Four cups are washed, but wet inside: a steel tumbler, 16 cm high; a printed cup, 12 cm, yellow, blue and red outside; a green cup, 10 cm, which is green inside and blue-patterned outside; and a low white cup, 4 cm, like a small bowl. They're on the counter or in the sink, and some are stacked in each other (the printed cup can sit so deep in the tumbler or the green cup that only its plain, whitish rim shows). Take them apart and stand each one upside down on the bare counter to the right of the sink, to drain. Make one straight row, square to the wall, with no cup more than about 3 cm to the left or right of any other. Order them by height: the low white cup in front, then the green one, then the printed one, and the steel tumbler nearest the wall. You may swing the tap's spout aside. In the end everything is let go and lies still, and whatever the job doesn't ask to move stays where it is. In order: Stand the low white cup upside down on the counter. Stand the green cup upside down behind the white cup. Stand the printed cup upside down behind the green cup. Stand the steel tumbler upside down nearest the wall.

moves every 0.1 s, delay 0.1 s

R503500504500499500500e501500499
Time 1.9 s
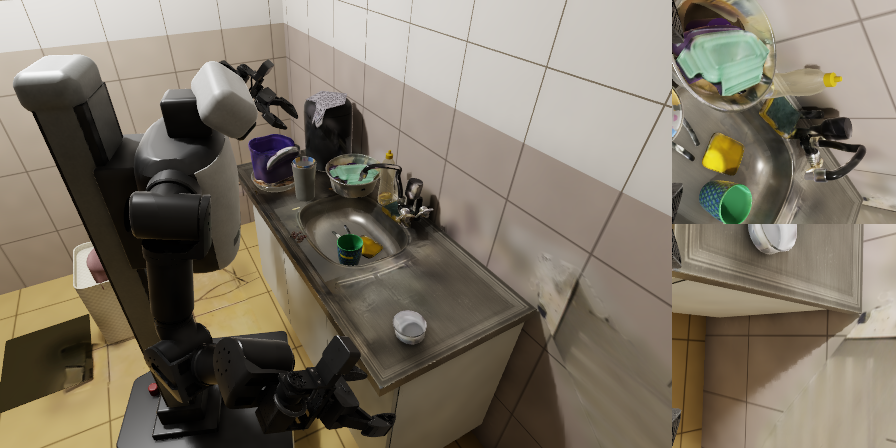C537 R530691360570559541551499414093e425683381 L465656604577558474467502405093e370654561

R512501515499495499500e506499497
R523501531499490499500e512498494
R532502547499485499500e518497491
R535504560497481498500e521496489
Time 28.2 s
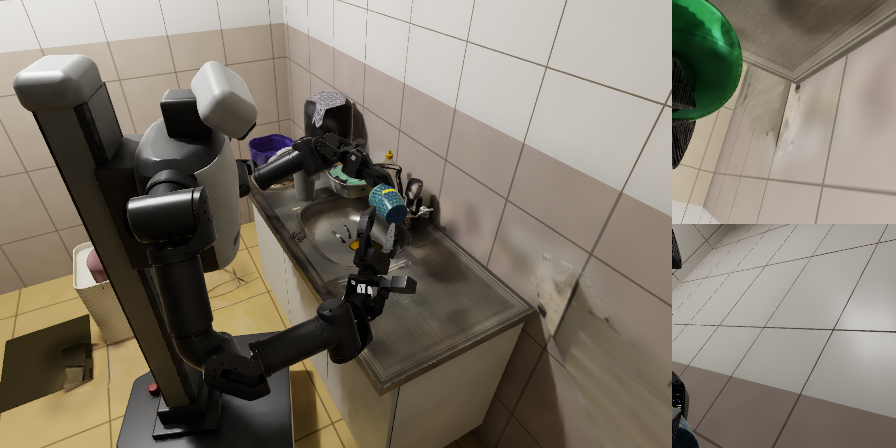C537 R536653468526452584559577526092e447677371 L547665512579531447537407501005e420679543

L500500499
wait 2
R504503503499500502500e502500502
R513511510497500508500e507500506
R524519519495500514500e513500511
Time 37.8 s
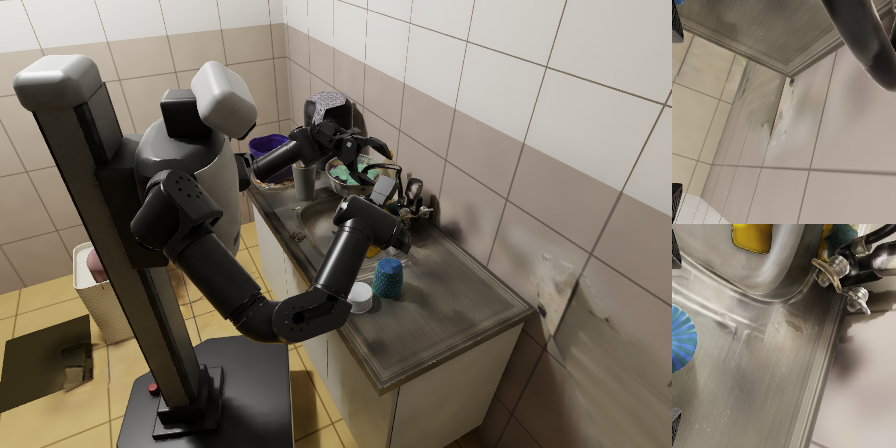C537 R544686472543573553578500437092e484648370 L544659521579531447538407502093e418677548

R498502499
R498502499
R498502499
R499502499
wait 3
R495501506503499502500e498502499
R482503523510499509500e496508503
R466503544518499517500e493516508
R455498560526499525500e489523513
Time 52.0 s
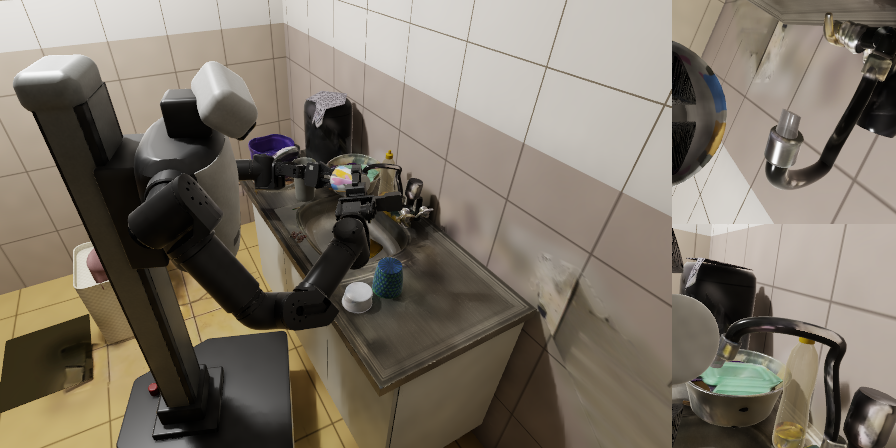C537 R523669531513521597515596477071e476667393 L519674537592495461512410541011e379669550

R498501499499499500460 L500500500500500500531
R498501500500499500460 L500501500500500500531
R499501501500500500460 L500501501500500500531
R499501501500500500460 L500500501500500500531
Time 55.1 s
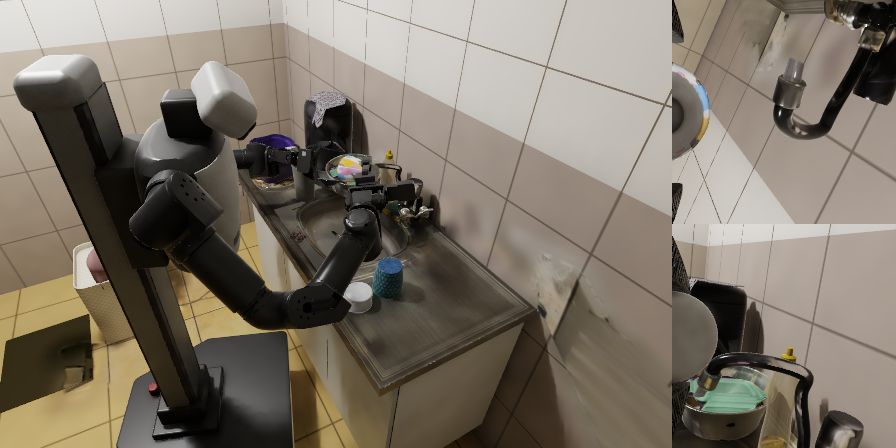C537 R529656523512521597515596477061e482659387 L513665545592495461513410542093e373664553

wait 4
R500502500499500499490e501499500
R503510499496500496490e502498501
R506522498491500491490e503497501
R510532496487500487490e505495501
R514539493484499484490e506493502
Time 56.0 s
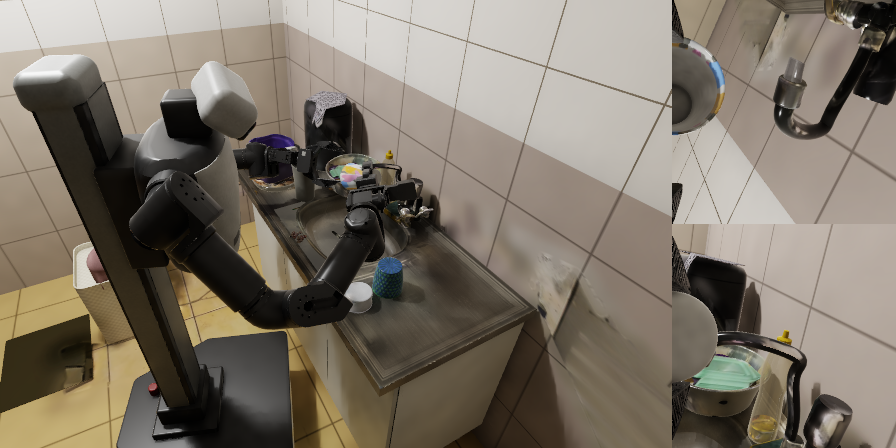C537 R532664522515530594527590467061e483658387 L512665545592495461512410542093e373663553

R520546488481499481490e507492502
R526550482478500480490e507491501
R531550476476500479490e508490501
R536548470476500479490e508490501
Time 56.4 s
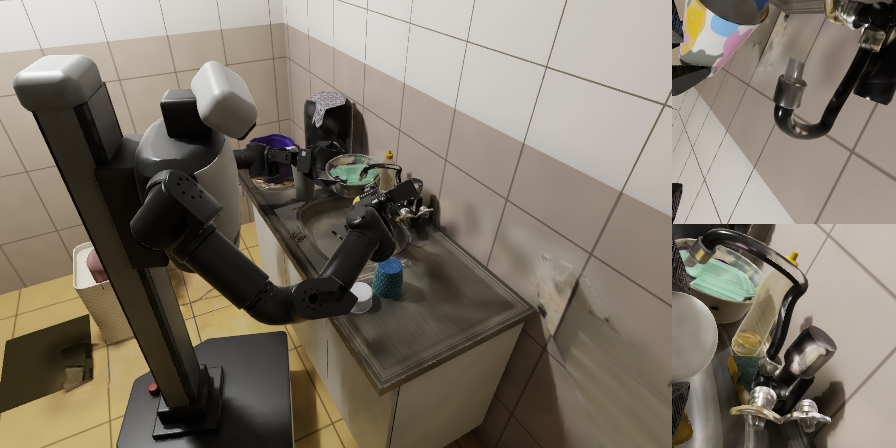C537 R543684515527551581550564443061e486655388 L512665545592495461512410542093e373663553

R540544465475501479490e507490501
R541538461475501480490e507491501
R541529460477501482490e506491501
R538522461480501485490e505492501
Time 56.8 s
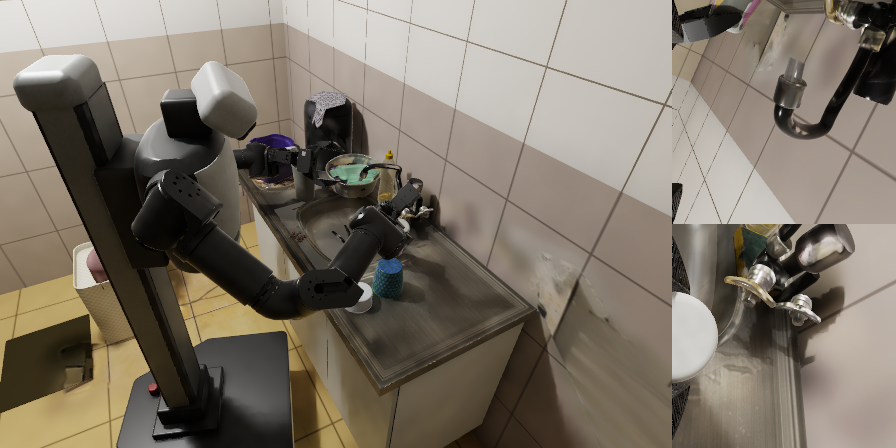C537 R560700499546565560563524426061e488651389 L512665545592495461512410542093e373663553

R533516465483501487490e504493500
R525510473487501490490e503495500
R514505485493500495490e502497500
R505502495497500498490e501499500
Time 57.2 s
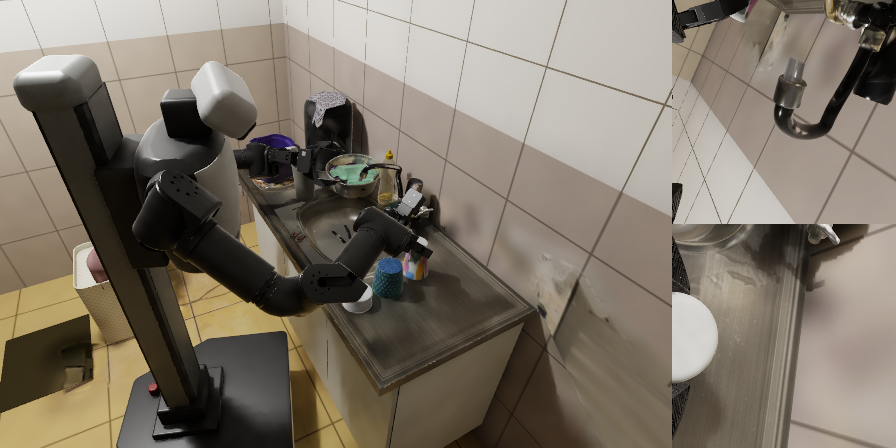C537 R571704488556568547564501423061e490649389 L512665545592495461512410542093e373663553

hold
hold
hold
hold
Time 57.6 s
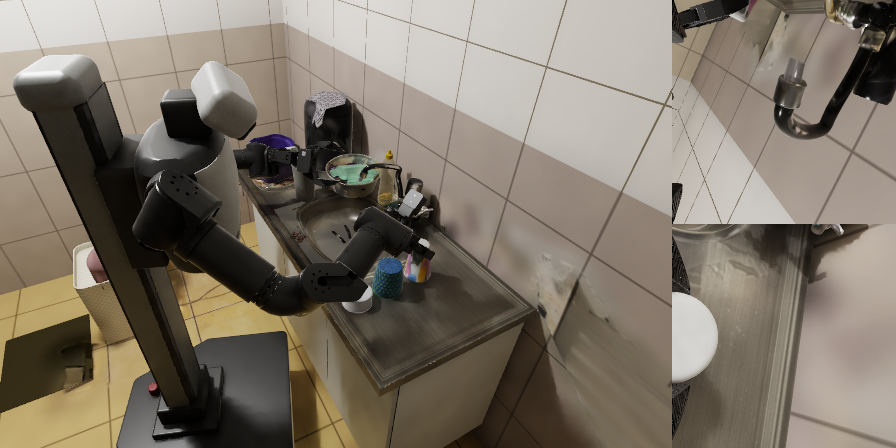C537 R571705488557568546564500423061e490649389 L512665545592495461512410542093e373663553

R499506501
R499511501
R498515501
R498512500
R498508501
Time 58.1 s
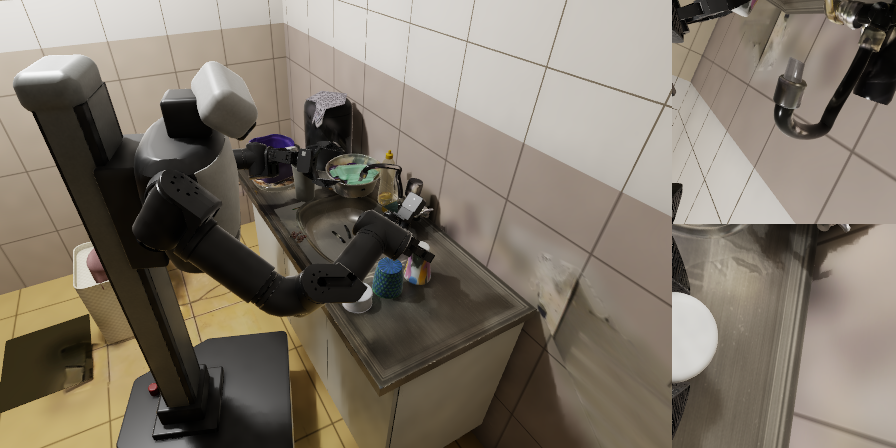C537 R571708488557568546564499423061e490650389 L512665545592495461512410542093e373663553

R499506501
R498507501
R498505500500500501532
R498503501500500501532
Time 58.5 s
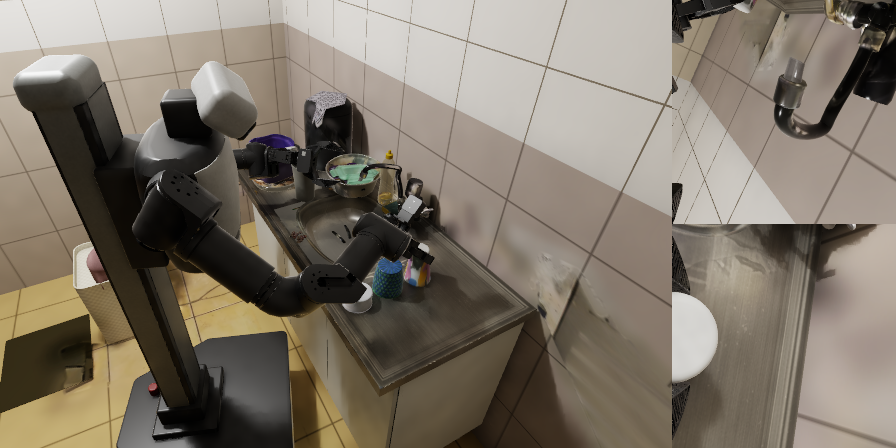C537 R572710488557568546564499423062e489650389 L512665545592495461512410542093e373663553

R498502501501500501529
R498502501501500500515
R499502500
R499502499
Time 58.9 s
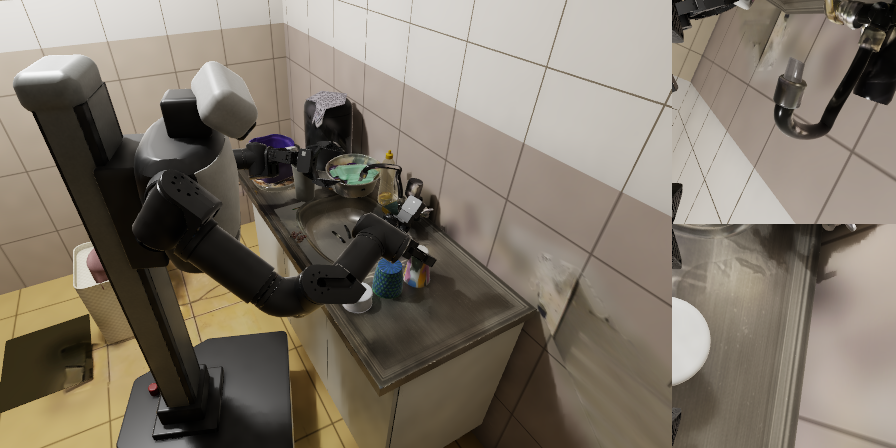C537 R571710488557568547564500423092e489651389 L512665545592495461512410542093e373663553

hold
hold
R497485498
R495468496
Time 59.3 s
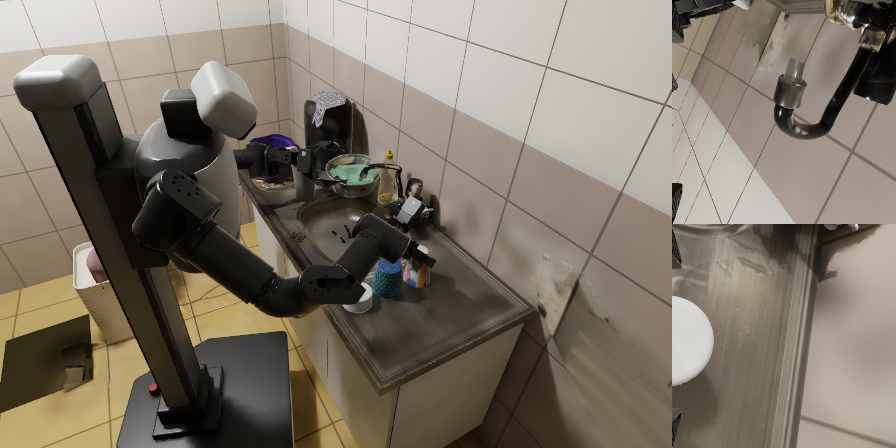C537 R570709487556569546564500423092e489650388 L512665545592495461512410542093e373663553

R497454497
R499451497
R497452497
R497452496
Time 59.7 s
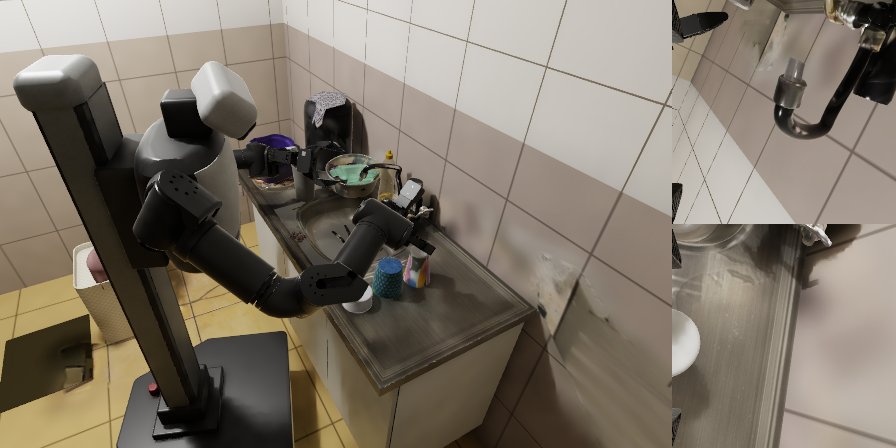C537 R568693486556569546564500423092e491646385 L512665545592495461512410542093e373663553

R500469498
R503486500
hold
hold
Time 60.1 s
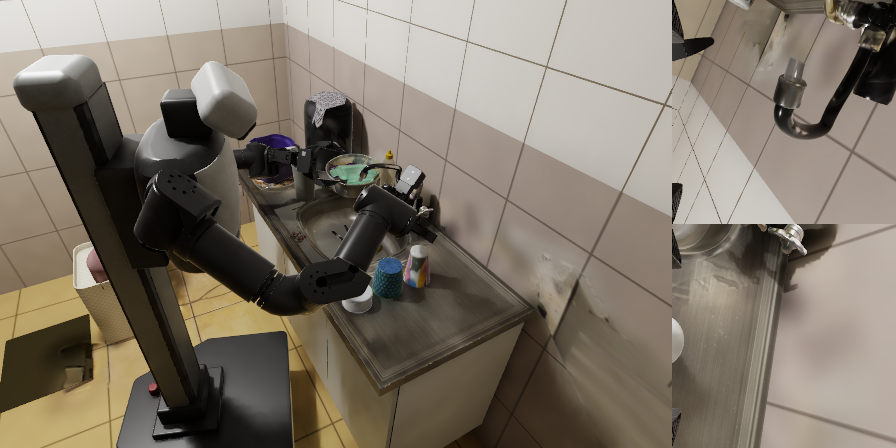C537 R567685485556568547564500423092e492644384 L512665545592495461512410542093e373663553

R498499502502500501500e500500499
R490497509507500503500e497503494
R481495516514499507500e493507488
R472493521521499510500e488511482
R470487520525501511500e485513477
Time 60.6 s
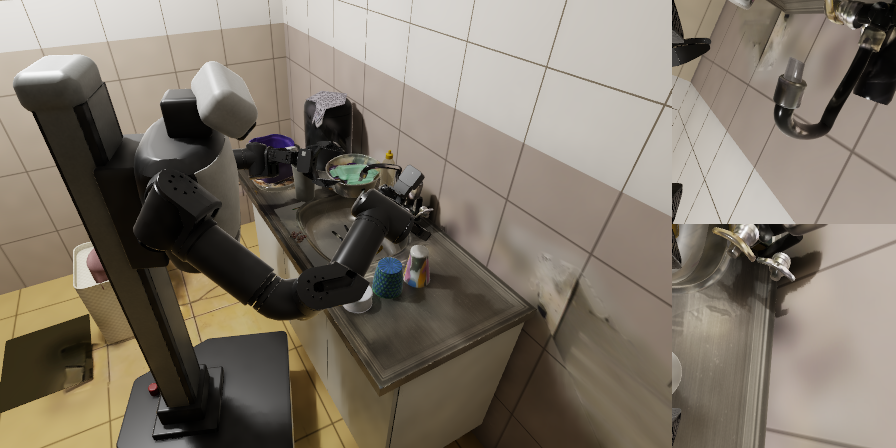C537 R560680492550560563562526426092e489646378 L512665545592495461512410542093e373663553

R468483517527502513500e482513475
R470481512527503514500e481512475
R476479504525504514500e480511476
R481481498523505513500e481509478
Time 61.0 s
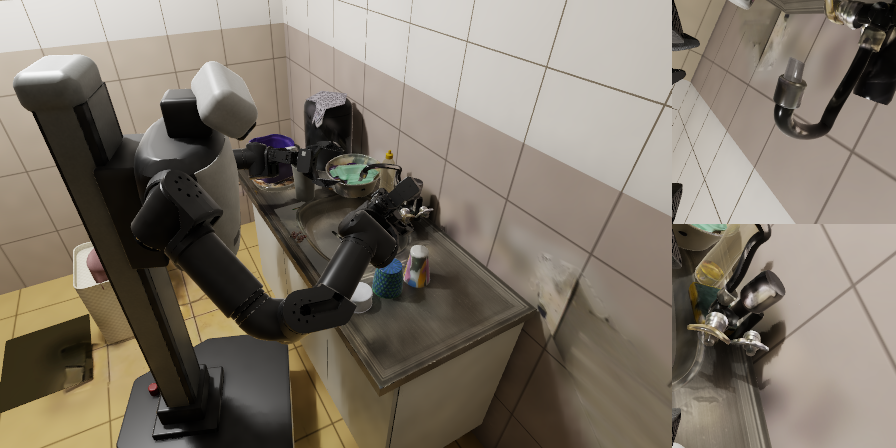C537 R550672497543544579552560439092e483650370 L512665545592495461512410542093e373663553

R488482494520506512500e483506480
R491489493514505509500e487504485
R494495495508503505500e492502491
R496500498503501502500e496501496
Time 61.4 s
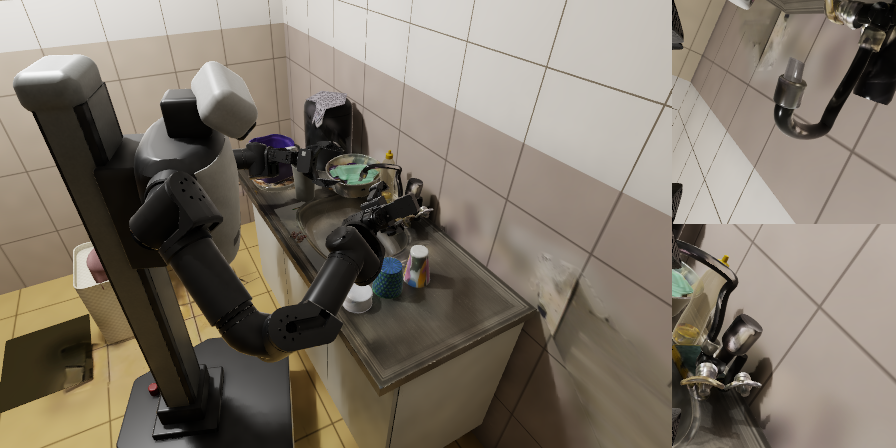C537 R547666494545531584539578450092e478652364 L512665545592495461512410542093e373663553

hold
hold
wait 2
L499500497503501500500e500499501
L494499490510505500500e500498502
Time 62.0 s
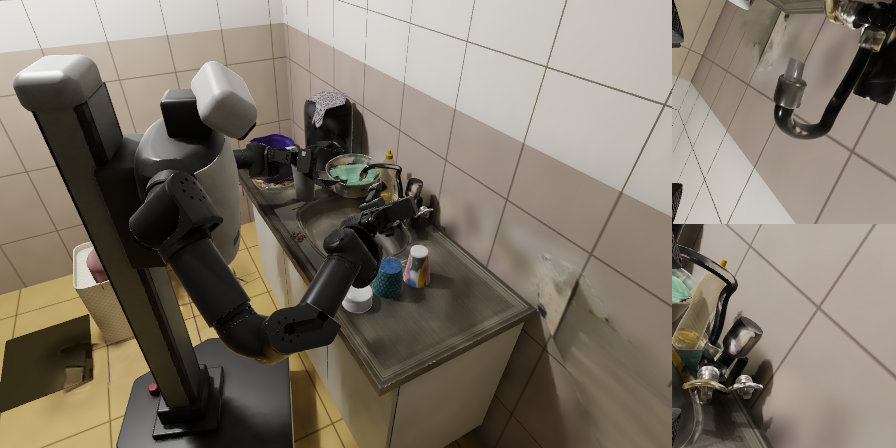C537 R546666494545531584538578451092e477652363 L512665544592495461513409540093e373663553

L487499481519509500500e499497502
L482503479529511500500e497496502
L477513483537511501500e496495502
L473524495544510504500e494494502
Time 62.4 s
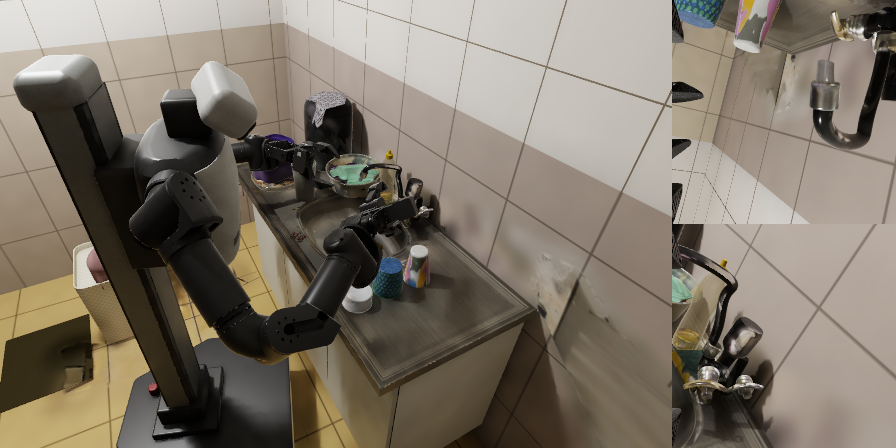C537 R546666494545531584538578451092e477652363 L505669535584516449518402500093e372662554

L471534512549508507500e494494502
L470539535552505509500e494494502
L468537558554501511500e494493502
L467527577553498512500e493493502
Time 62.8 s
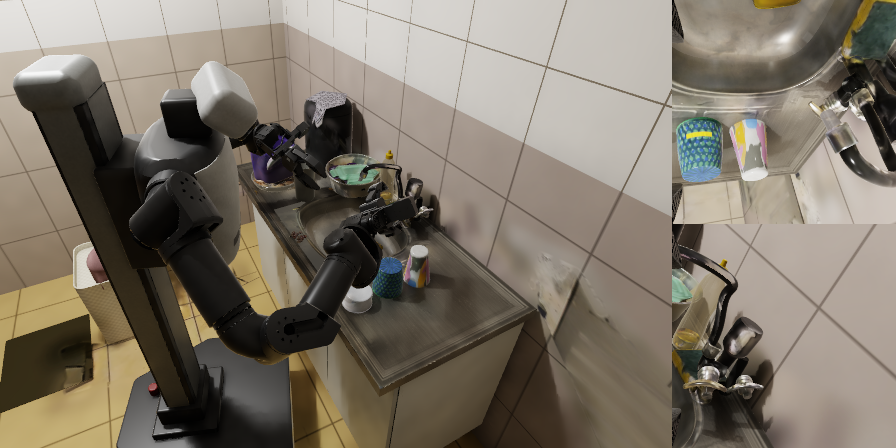C537 R546666494545531584538578451092e477652363 L492687548574561472530433432093e370660555

L466512587550495512500e494493502
L466498588545492511500e494494501
L469488577537491509500e494495500
L474484559527492506500e495497499
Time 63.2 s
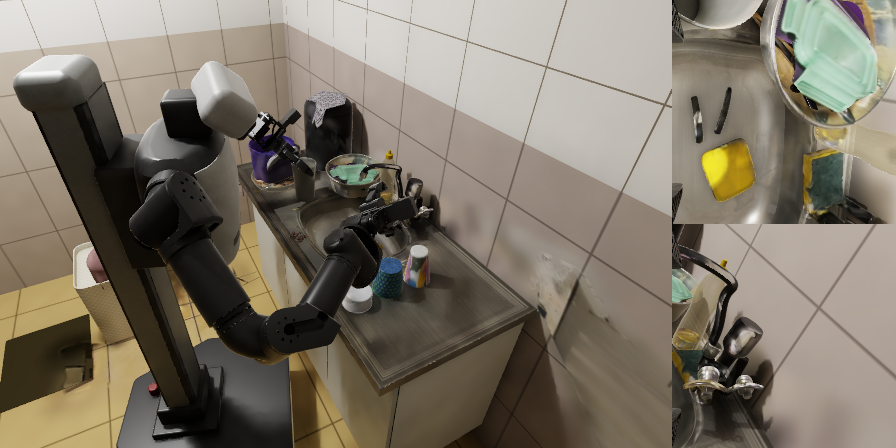C537 R546666494545531584538578451092e477652363 L477689583561575525545493411093e367657555

L484488534516496504500e497498499
L493494513506498501500e499499500
L499498503
hold
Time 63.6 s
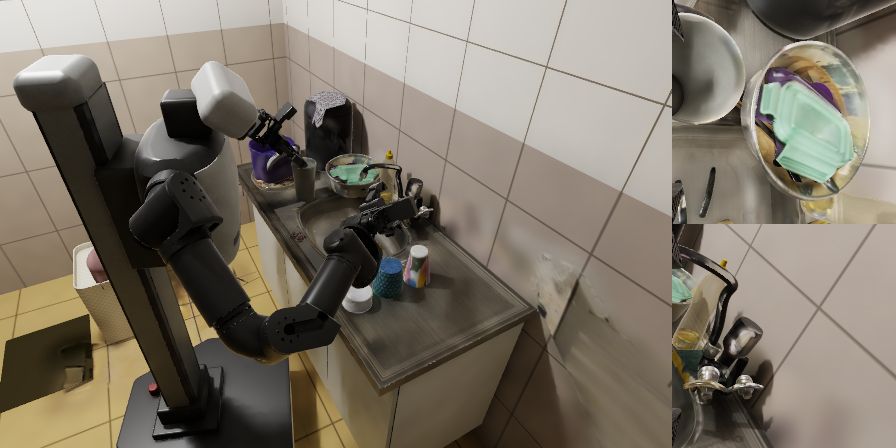C537 R546666494545531584538578451092e477652363 L472686591557573537549506413093e366657555

hold
hold
L503505501500500500460
L505511500500500500460
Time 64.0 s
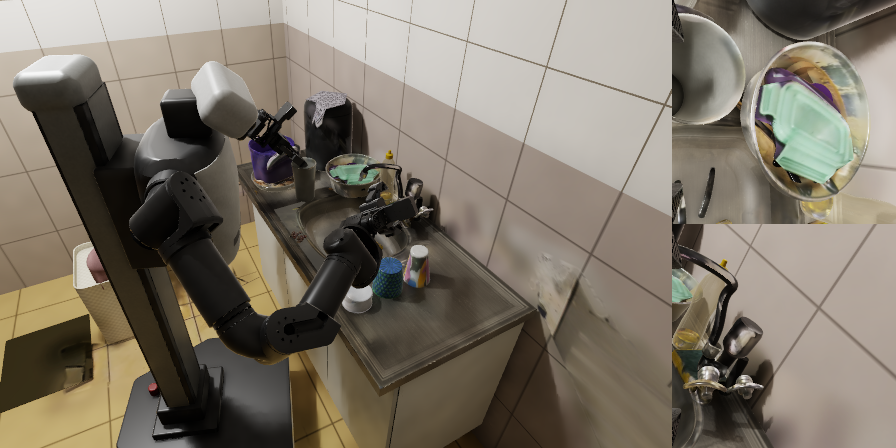C537 R546666494545531584538578451092e477652363 L473686592557573538549507413089e366657555

L505512498500500500460e496494502
L506512500500500500461e494491504
L505513501500501501477
L506514502499501501487
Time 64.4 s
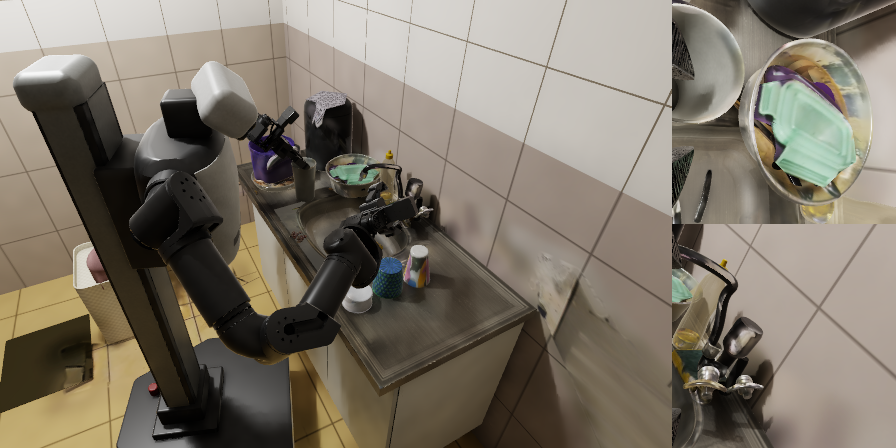C537 R546666494545531584538578451092e477652363 L475691592557573538549507413038e365656555

L506513503
L507513503
L507513503
L507512503e501499503
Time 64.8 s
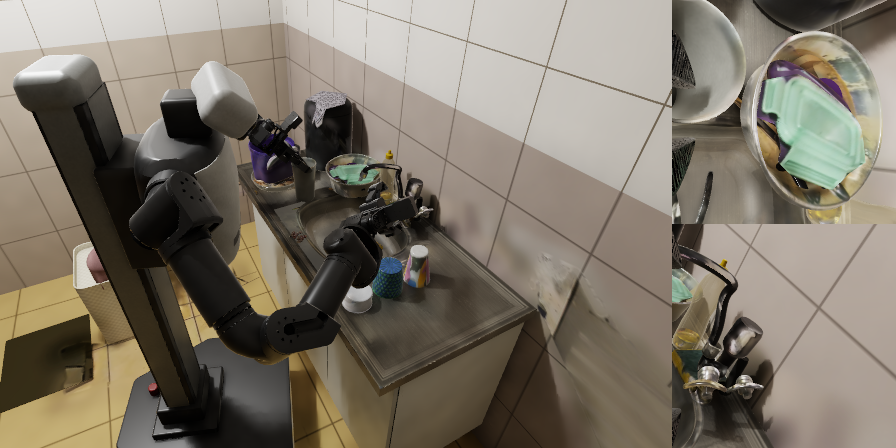C537 R546666494545531584538578451092e477652363 L477696594557573538549507413034e367657555

L506511502e501498503
L503507501500500501466
L500504499500500500466
L501500500500500500476
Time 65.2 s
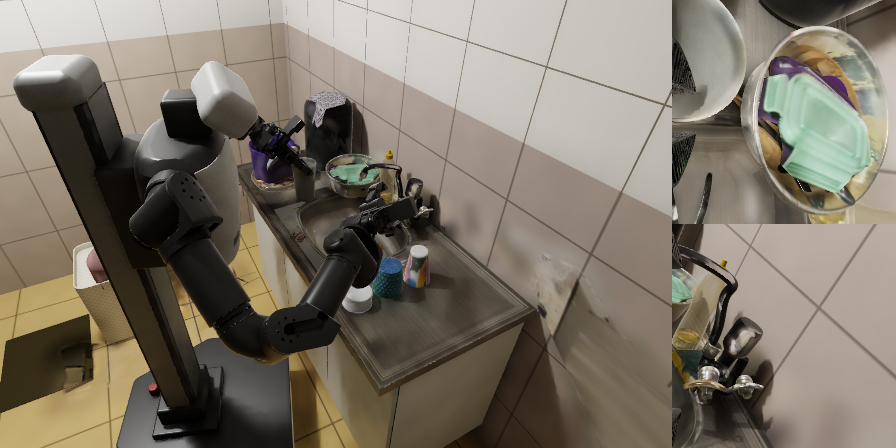C537 R546666494545531584538578451092e477652363 L479699595557573538549507413012e367657555

L500501499500500500489
L500501500500501500489
L500501500500500500489
L500494500
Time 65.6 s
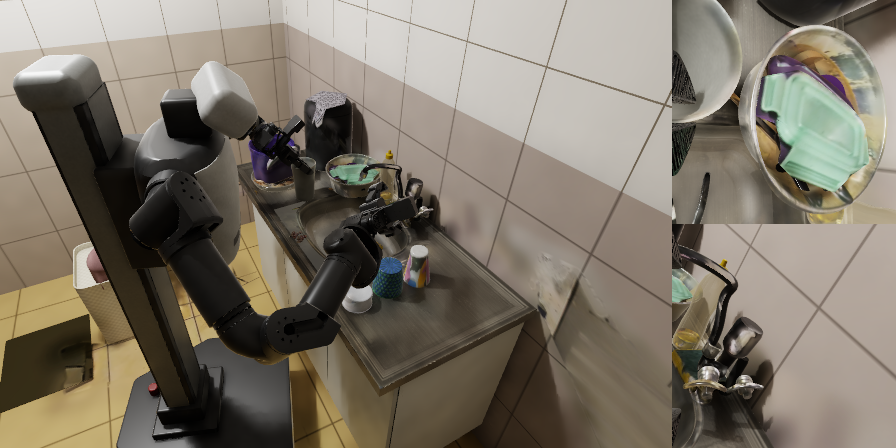C537 R546666494545531584538578451092e477652363 L479699594557573538549507413012e367657556

L500487500
L501472502
L502462504
L503457506
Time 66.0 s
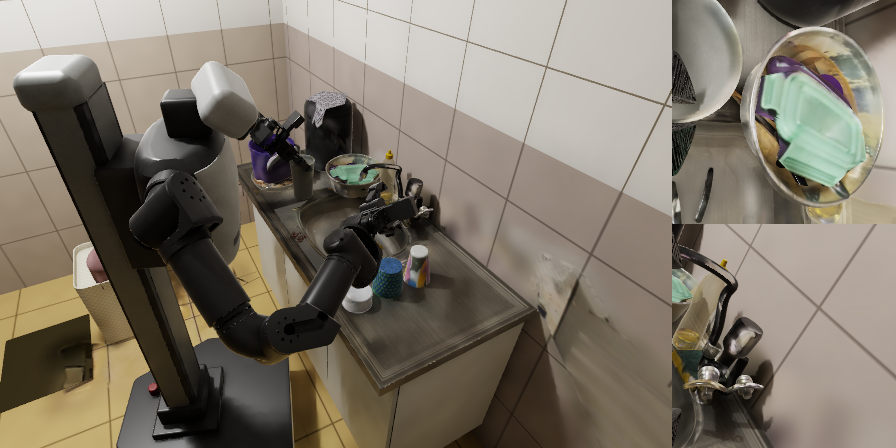C537 R546666494545531584538578451092e477652363 L478691593557574537549506413012e368654559

L503458506
L501474505e501482515
L501490505e499490506
L500498502
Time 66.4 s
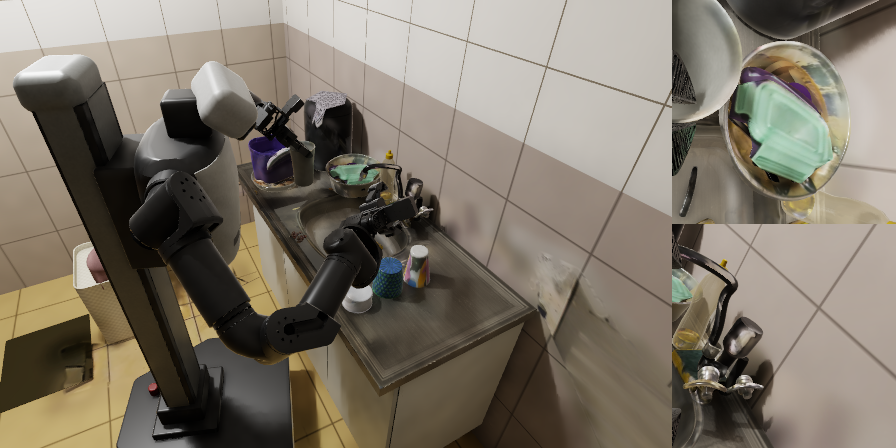C537 R546666494545531584538578451092e477652363 L478681594557573537549506413012e369649564

L502497501
L502497501
L501498501
L501498501
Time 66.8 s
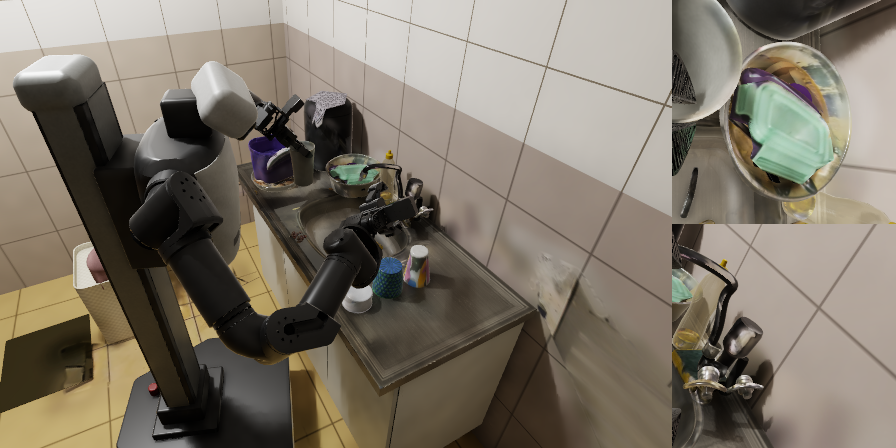C537 R546666494545531584538578451092e477652363 L479681594557573538549507413012e369648564

hold
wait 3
L502504495496500499490e500502499
L507515480486500497490e501508495
L515528459473500494490e502518488
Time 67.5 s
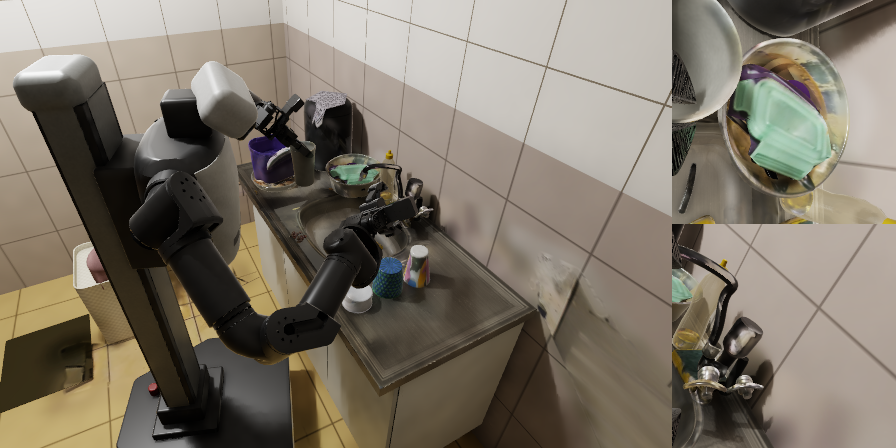C537 R546666494545531584538578451092e477652363 L480682591559574532549499413012e369651563

L524533440461499490490e504527480
L534529425451497486490e507534474
L543518418444495483490e511538468
L550503418440493482490e516540464
